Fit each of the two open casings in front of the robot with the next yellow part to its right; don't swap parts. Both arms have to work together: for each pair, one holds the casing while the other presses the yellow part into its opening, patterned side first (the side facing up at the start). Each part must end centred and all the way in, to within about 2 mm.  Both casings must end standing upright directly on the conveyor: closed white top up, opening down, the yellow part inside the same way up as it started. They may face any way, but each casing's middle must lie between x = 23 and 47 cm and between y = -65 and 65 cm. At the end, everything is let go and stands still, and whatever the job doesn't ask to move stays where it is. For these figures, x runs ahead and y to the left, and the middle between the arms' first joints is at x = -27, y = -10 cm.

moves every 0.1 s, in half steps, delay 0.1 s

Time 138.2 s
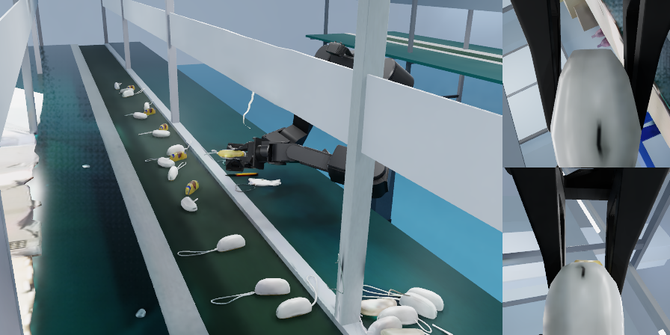C520 R486645689501459409508409541030e536660791 L485643685415518550494591458021e588632616

L507506517
L507506517
L507506517
L507506515
L507506515
L507506515
L507506515
L505506515
L507506515
L505506515
L505506515
L505506515
L505502510501502498517
L505500504501502498517
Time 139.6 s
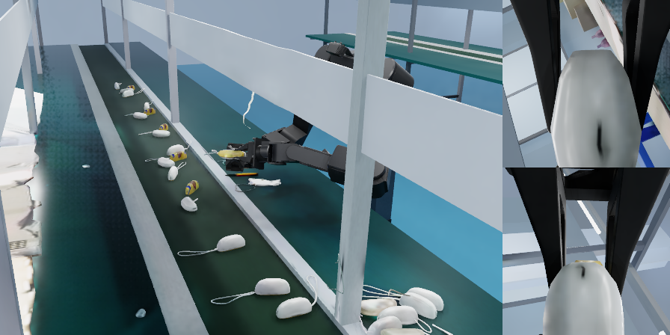C520 R486645690501459409508409541030e536660791 L485644686416518550494591458022e588632616

L500494494502502501512
R501498496 L496496482
R501498496 L496500482
L496500482
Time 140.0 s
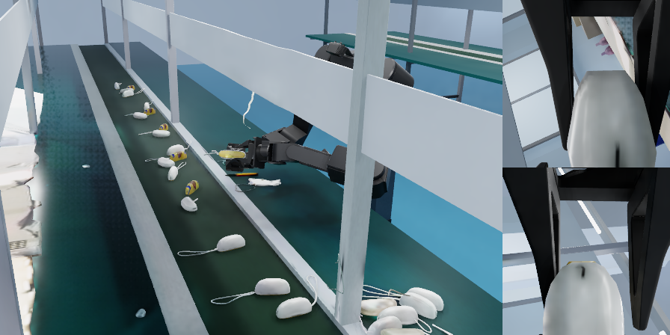C520 R486646690501459409508409541030e536660791 L486643688417517553493591459036e588633616

L496500482
L496500482
R501498496 L496500482
L498500482
L497500484
L496500488
